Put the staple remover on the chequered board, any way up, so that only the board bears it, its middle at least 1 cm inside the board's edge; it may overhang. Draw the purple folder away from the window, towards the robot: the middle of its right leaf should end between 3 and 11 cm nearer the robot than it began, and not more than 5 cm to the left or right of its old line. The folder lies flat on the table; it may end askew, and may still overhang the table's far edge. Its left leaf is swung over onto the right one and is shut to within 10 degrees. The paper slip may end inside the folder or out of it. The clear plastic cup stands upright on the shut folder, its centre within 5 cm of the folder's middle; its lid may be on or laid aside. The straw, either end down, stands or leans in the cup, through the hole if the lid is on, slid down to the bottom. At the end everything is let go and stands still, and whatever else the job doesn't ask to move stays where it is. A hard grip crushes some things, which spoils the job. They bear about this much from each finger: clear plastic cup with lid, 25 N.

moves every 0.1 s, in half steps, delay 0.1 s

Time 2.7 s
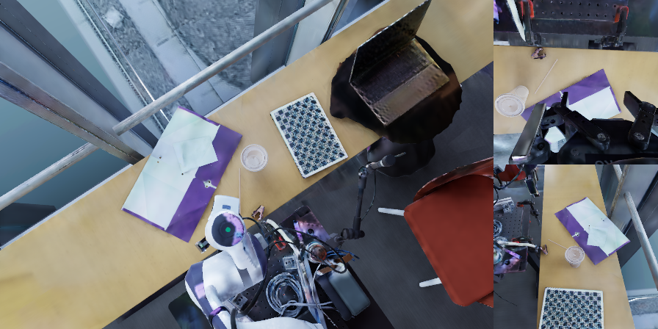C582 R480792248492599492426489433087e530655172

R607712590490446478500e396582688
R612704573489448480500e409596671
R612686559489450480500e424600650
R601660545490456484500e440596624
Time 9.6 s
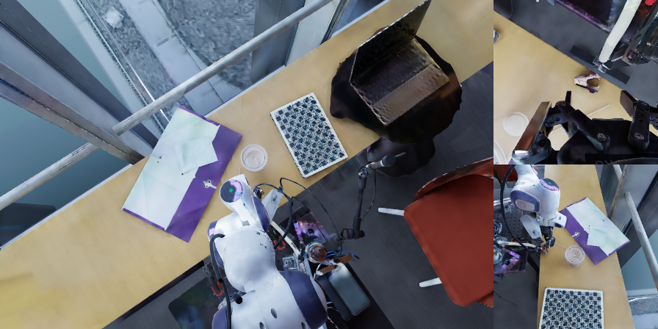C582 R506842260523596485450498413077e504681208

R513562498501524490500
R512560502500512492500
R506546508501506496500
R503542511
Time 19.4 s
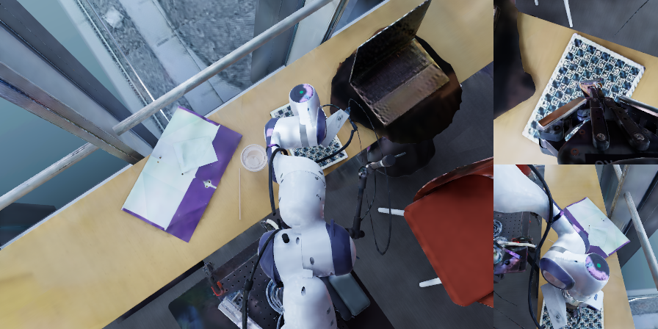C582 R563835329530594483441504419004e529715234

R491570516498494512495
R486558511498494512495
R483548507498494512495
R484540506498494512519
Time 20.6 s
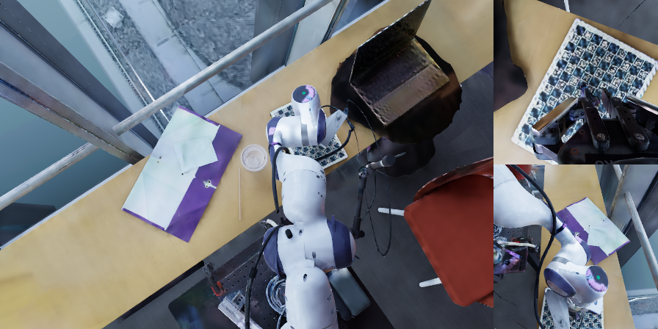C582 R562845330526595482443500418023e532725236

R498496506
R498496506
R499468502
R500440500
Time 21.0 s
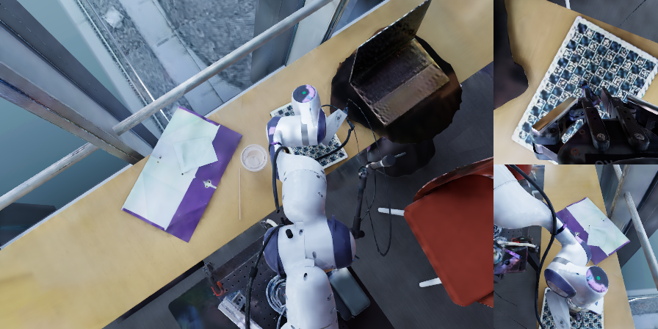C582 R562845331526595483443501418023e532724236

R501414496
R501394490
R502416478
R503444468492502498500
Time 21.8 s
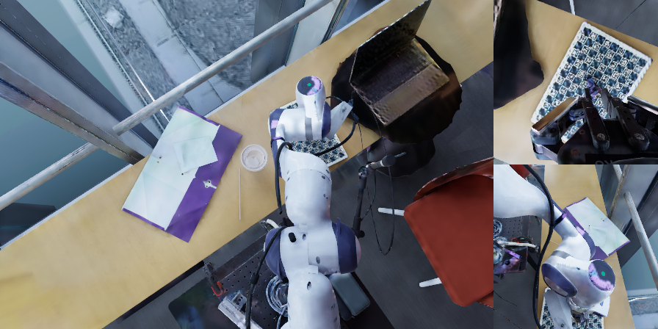C582 R562832334524596486444502417023e532716235

R504486472493502496500
R506486481495502496500
R506490487
R504496495
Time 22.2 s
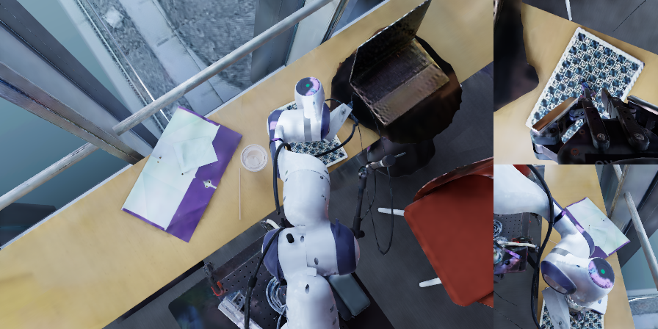C582 R562830331525595483443500418023e531714234

hold
R501504502
R501504504
R501504504
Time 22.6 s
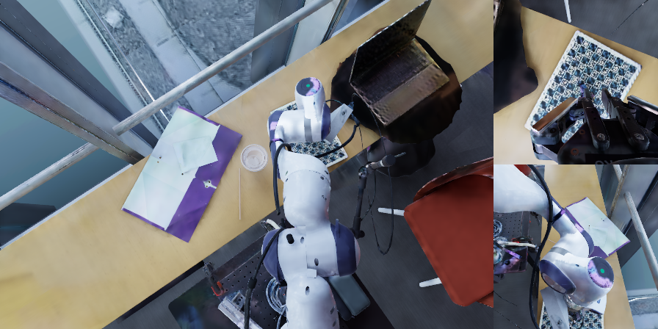C582 R562830330525595482443500418023e531714234

R500504506
R498504506
R498504506
R498504506
R500504506
R501504504
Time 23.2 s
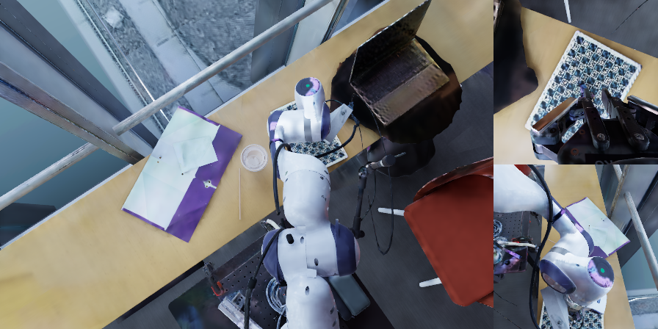C582 R562830330526595482443500418023e531714234

R501504504
R497504503501498498500e498502501
R485504495497494495500e488500498
R466504481493488488500e473492494
R445502467489480480500e453484488
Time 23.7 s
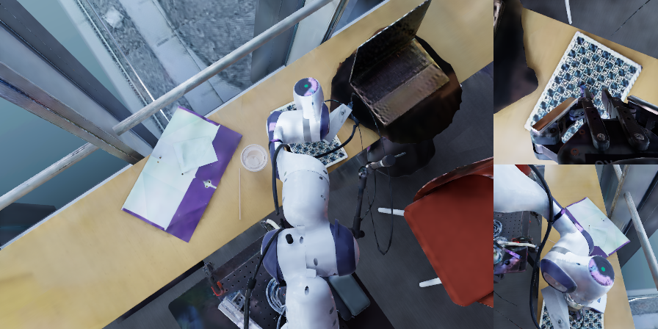C582 R561830330529594482445501417023e528714234

R424500446483472472500e434474482
R411494429481466465500e420462474
R402484416481460459500e411450463
R396472408482454455500e406438453
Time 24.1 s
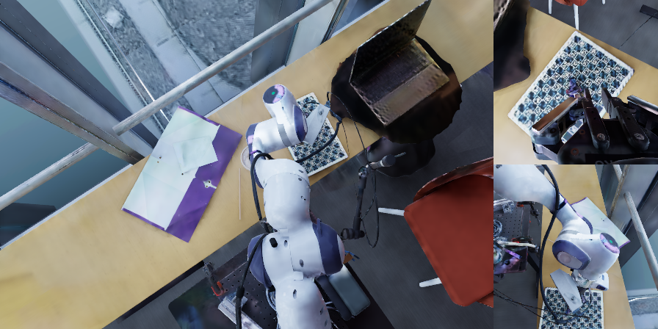C582 R547831323552584483464504407023e517712230

R393458403483448451500e403430442
R391448403486442450500e404424431
R391440405490438449500e407420422
R388436406496434451500e413418415
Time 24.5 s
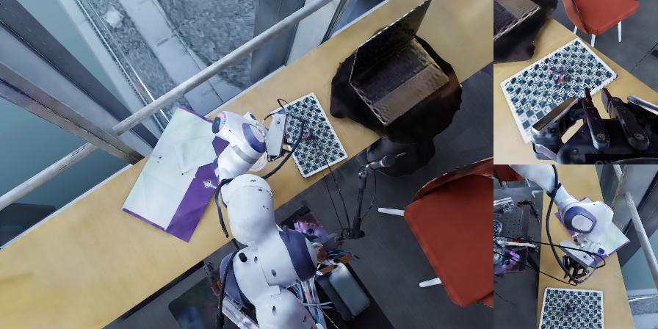C582 R531827315574567497492505400023e503708224

R387434410500430452500e423418410
R386434414502430457500e431420408
R387436418503430461500e442424407
R392438422504432466500e454428411
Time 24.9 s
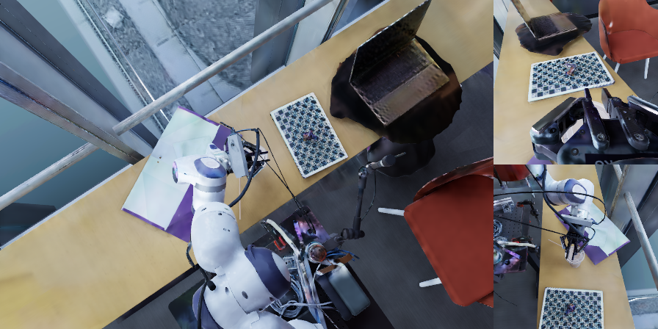C582 R510820306584546530532505405023e490701212

R399442426504436472500e465432416
R410450431505444476500e475438424
R425456436505452483500e486444435
R445464446503462489500e494452450
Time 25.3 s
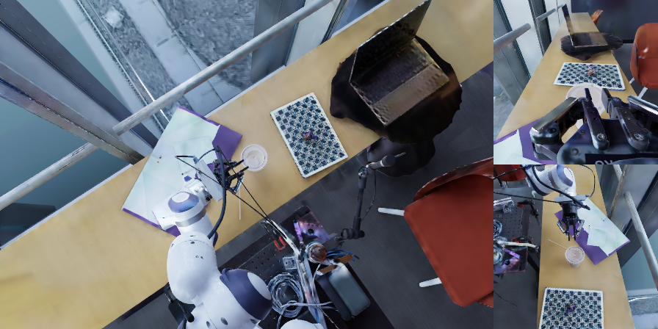C582 R491813298573531561564502423023e482695200

R471472458500476492500e502460465
R495478469499488496500e508466480
R509482478
R515486484
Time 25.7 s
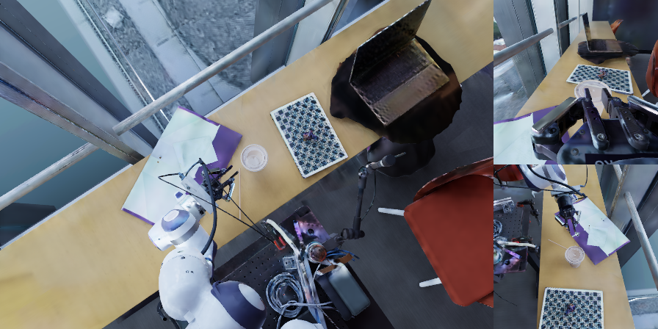C582 R487812296568528568570501429023e481693196

R515488484
R515488484
R512490487
R507492490
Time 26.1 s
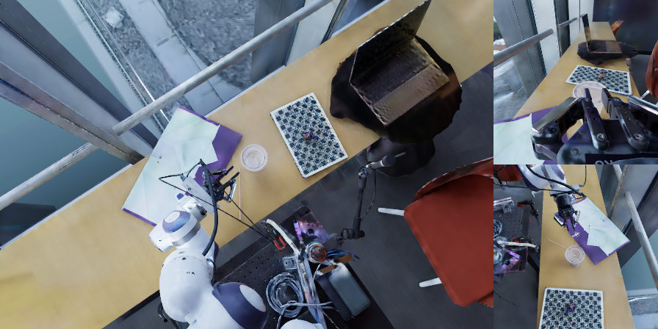C582 R488811294568528567570500429023e482692196

R502496492
hold
hold
R501504502
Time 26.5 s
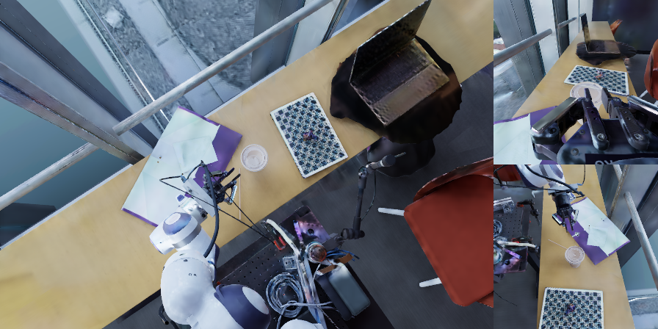C582 R488810293568529567570500429023e482690195

R501504504
R499504504
R497504503
R497504503
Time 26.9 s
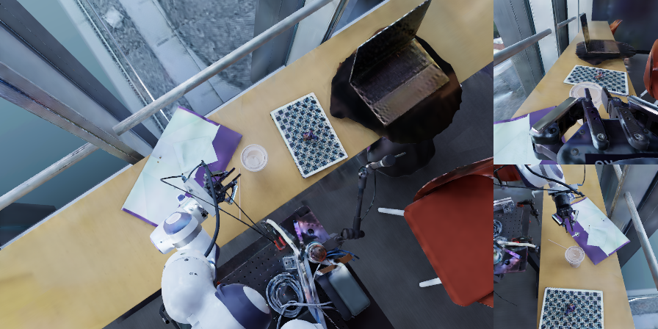C582 R489810293568529567570500428023e483690196

R497504503
R497502503
R497502503
R499530504500500500540
R500556506500500500540
R500580506500500500540
R501596511500500500540
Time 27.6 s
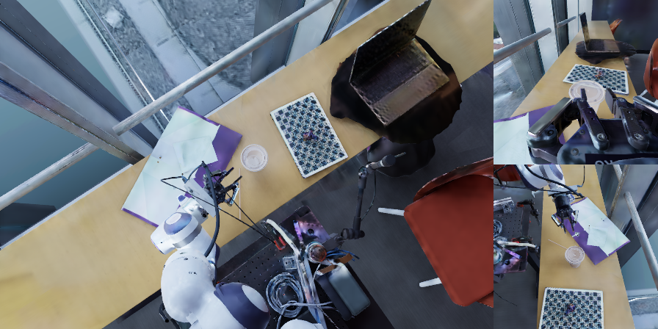C582 R489815293569529567570500428050e481694197

R498604512500500500540
R497606516499500502532
R495600515499498502523
R495590515499498504513
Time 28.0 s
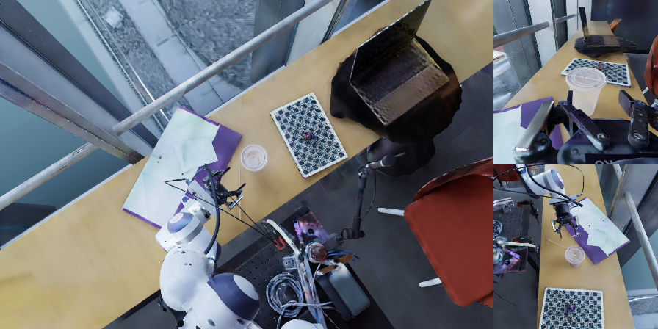C582 R490827293569528567569500428083e478703200

R493578515
R493556515
R492546514
R492540512
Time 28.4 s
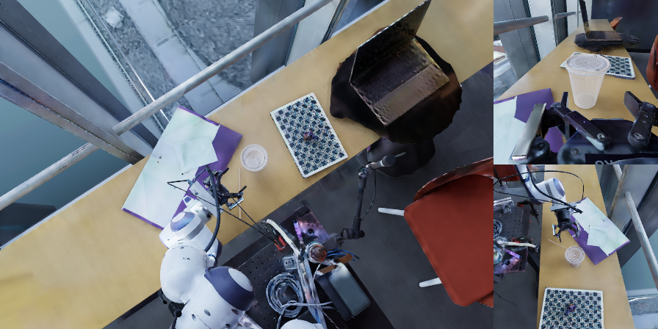C582 R490835294569527567570500428087e476711202

R493540510
R495540509
R496538507
R496538507
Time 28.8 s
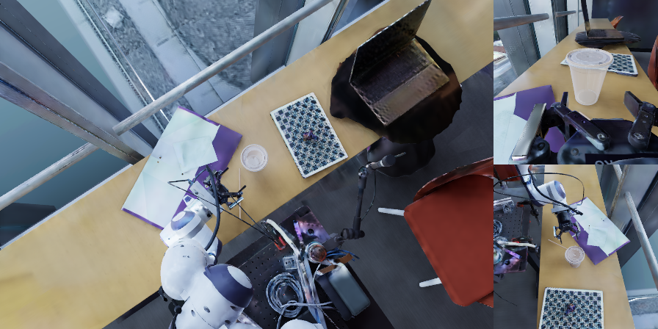C582 R490838294569527567570500428087e475714203

R496536507
R496534507
R496528507
R496522505
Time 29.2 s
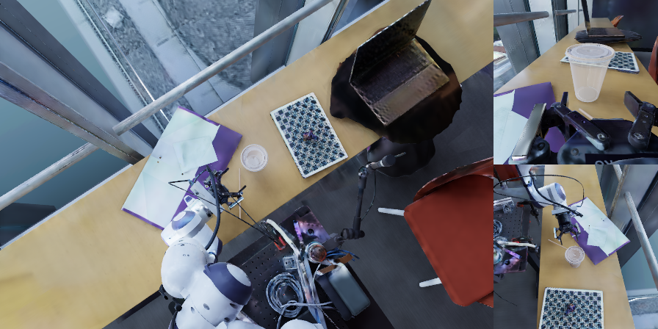C582 R490841294569527567570500428087e475716203

R496518505
R496516505
R496516505
R497516503
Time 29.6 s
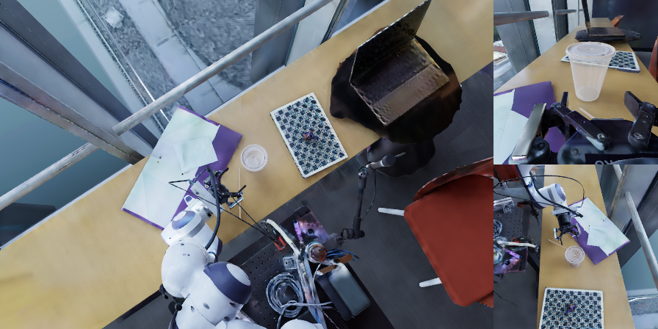C582 R490842295569528567570501429087e475717203

R499512504
R499508502
R499504502
hold
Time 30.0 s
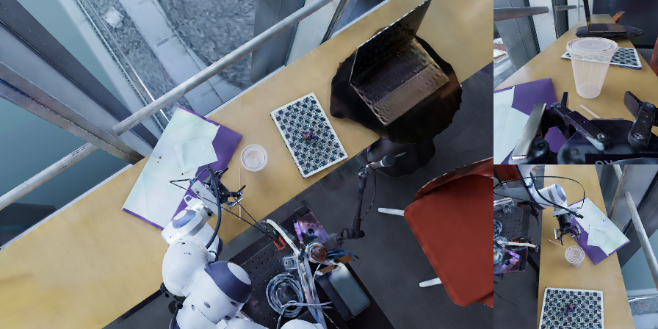C582 R490843295568529567570501429087e475717204

hold
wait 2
R517506513496500501500
R531514528494500505500
R544520540492502506500
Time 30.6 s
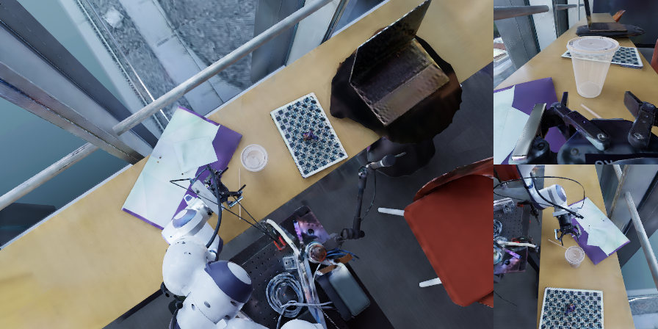C582 R491844296568531567570501428087e476718205

R552524549492500506500
R550520550493498504500
R543516546493498502500
R526510533
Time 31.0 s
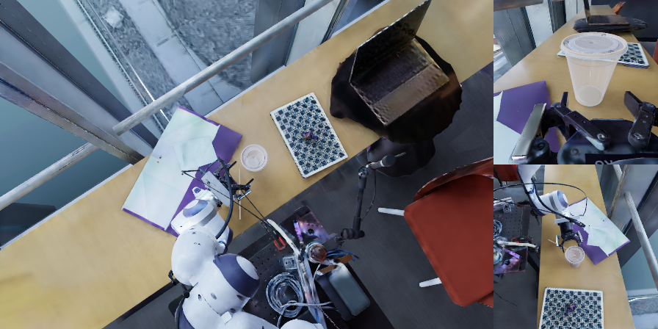C582 R500847303568535565569502427087e479719209

R517506528
R513504525497496497500
R513502525497494497500
R511502520497494497500
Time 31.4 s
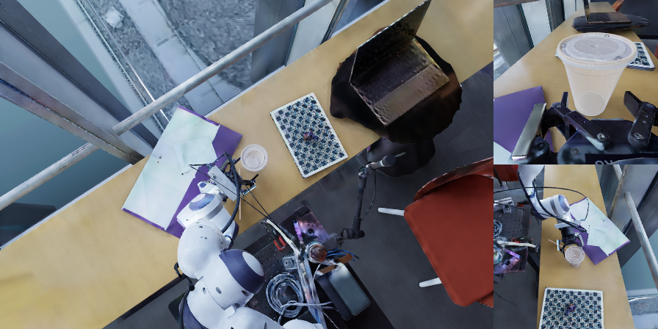C582 R503848306568536564568502427087e481720211

R511502518497496497500
R511500518
R511500518
R511500520
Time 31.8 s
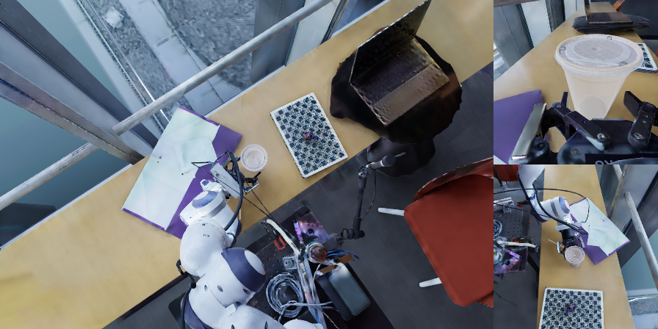C582 R505848308568536564568502427087e482720212

R511500520497496497500
R509502517497496497500
R505502512497496497500
R502500509497496497500
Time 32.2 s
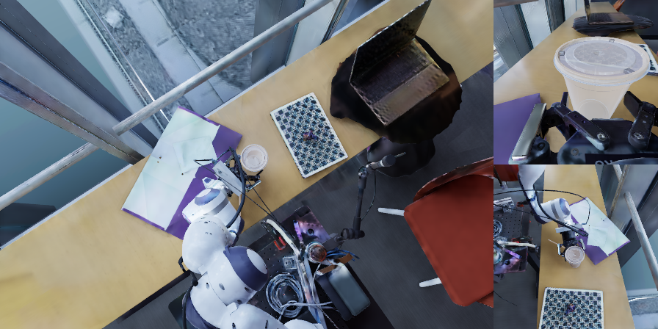C582 R507848310568536564568502427087e483721213

R498500506497496497500
R498500506497496497500
R498500506497496497500
R498500506497496497500
R499500504
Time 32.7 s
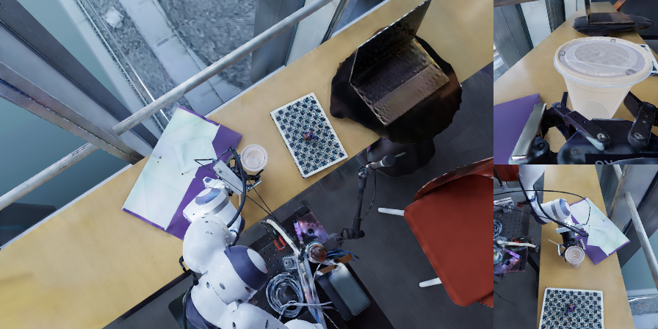C582 R507848311567536565569501428087e483721213

hold
hold
hold
hold
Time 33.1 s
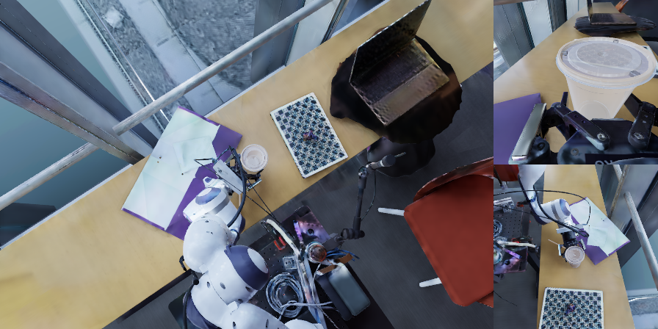C582 R507848311567536565570500428087e483721213

hold
R499484502507500492500
R499466502513500485500
R501450502521500479500
R499440502525500474500
R498440499526500475500
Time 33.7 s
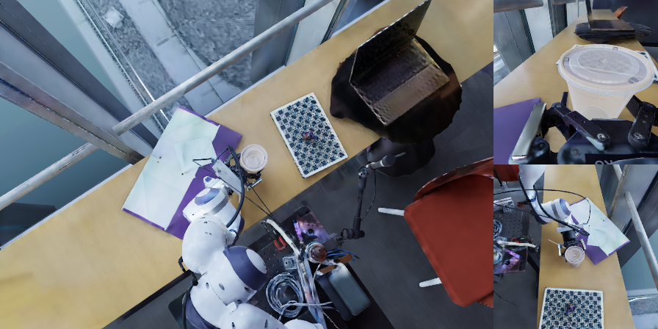C582 R507844312569529567570499428087e482722212

R498442499526500476500
R501446498525500478500
R503450497524502482500
R503450497520502487500
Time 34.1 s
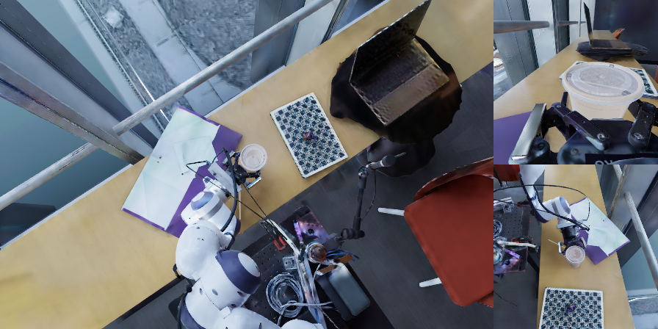C582 R507838313570515570571497429087e479723210

R504448495517502491500
R502444492516504494500
R503442490514504496500
R502450486511504497500
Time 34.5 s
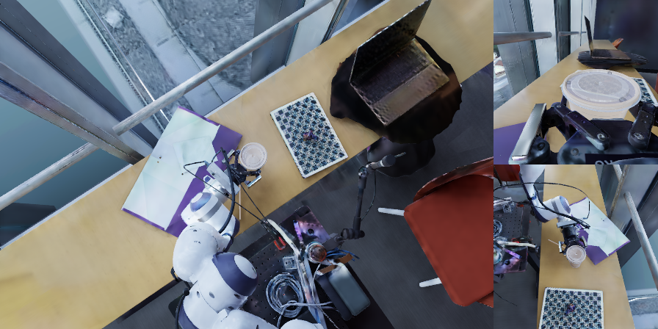C582 R507833314570510571571498430087e478723209

R503458484511504499500
R506464481509504498500
R506468479509504498500
R507470477509504498500
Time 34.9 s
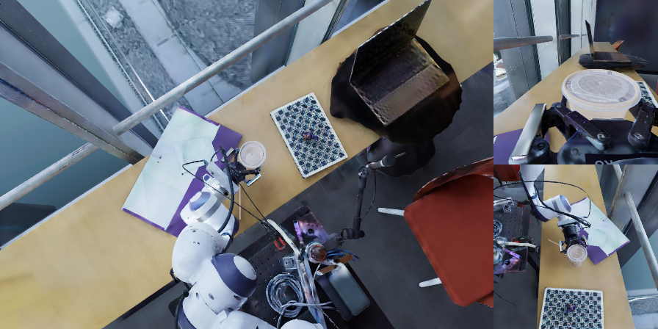C582 R506832315570510571571498430087e478723208

R507470477509504498500
R504476478506504500500
R503484484
R503490490
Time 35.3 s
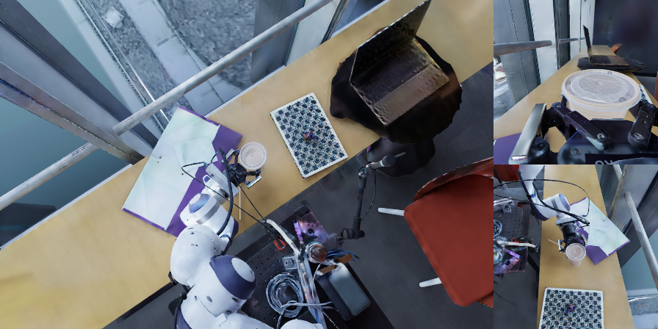C582 R507829312571507570570499429087e477721207

R503496497
R504500501
R503504503
R501506502
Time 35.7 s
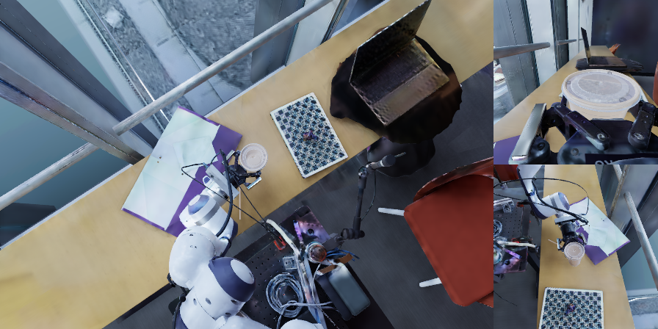C582 R507828312571507570570500428087e476720206

R499506502
R499506502
R499506504
R499506504
R499506504
R499506504
R473500494499496502500
R448492486499490502500
R419490478500486500500
R400486470500482500500
R401484468500482500500
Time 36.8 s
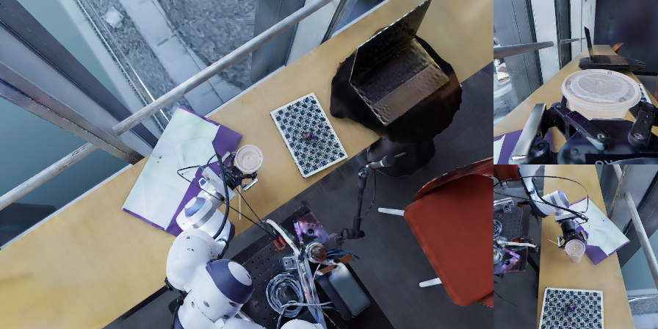C582 R497828309567508573574501432087e474720203

R403482467501480498500
R407482468501480498500
R411482469501480496500
R409482469501480496500
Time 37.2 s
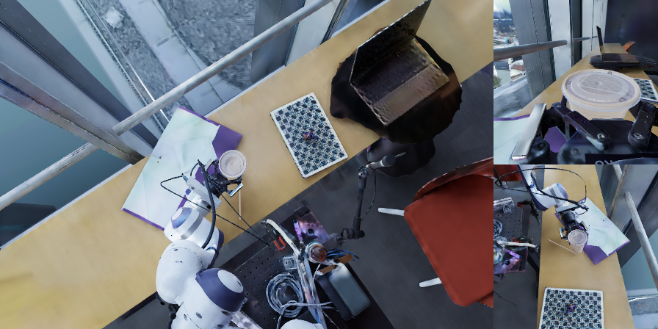C582 R483828304561508579579501439087e471719198

R407482468501480496500
R405482469501480498500
R403482469501480498500
R402482471501480496500
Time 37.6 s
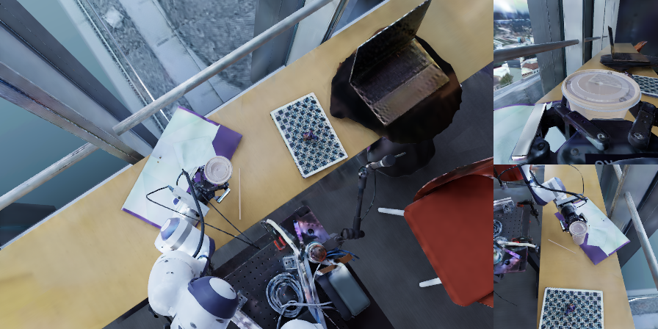C582 R472828300555509583584501445087e468718193

R402482473501480496500
R400482472501478496500
R399484474500478494500
R400484472500478494500
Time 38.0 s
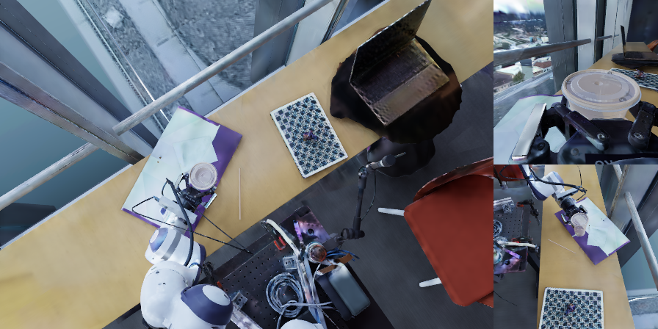C582 R456827294546509589589502454087e466718188

R400484472500478494500
R398486471500476494500
R400486472500476492500
R400488470500476492500
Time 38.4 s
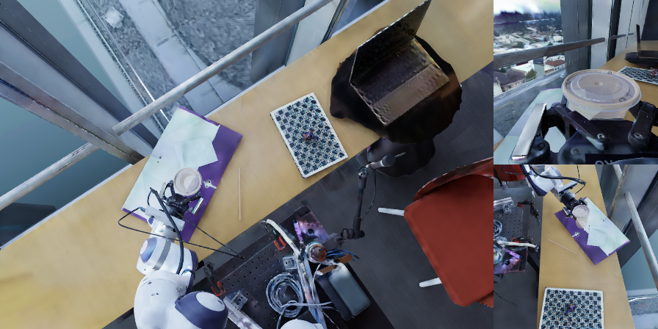C582 R444827290537510592593503462087e464718185

R398490470502476492500
R398492470502476492500
R398494470502474492500
R397496469502474492500
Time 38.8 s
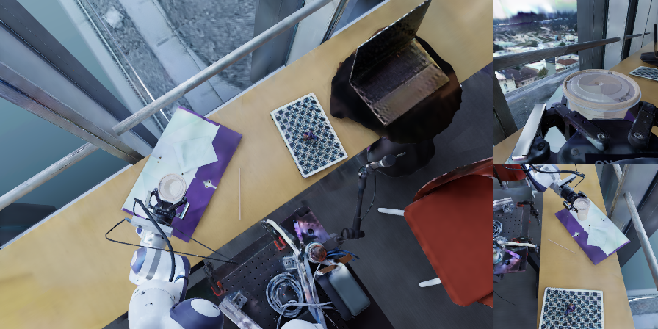C582 R430826285527510596596503472087e463718181

R398500470502472492500
R397504469502472492500
R395506468500472492500
R395510468500472492500
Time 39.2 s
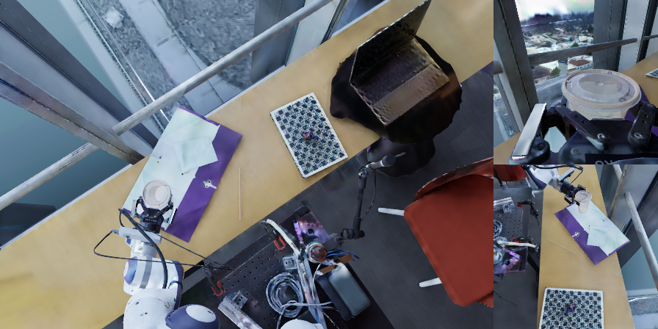C582 R415825279514508599599503485087e462719177

R393512468500470494500
R393514466498468493500
R395514466498468493500
R393514466498468493500
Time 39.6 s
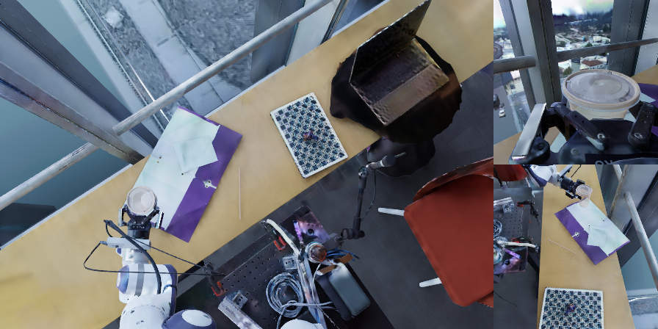C582 R401825273501508600600503499087e460721174

R394514464500468494500
R394514464500470494500
R393516462500468492500
R391516461500468492500
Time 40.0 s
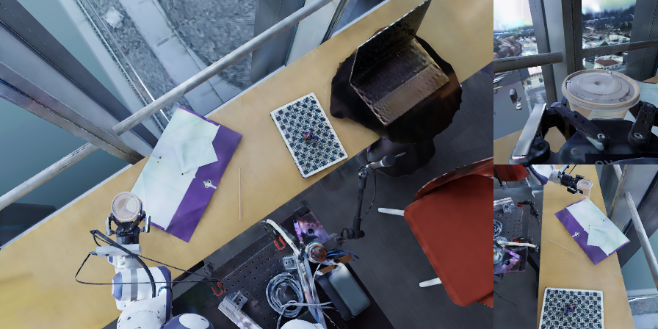C582 R389825268490508599599503510087e460723172

R393516462500468492500
R393516462500468494500
R393516462502468494500
R393516462502468492500
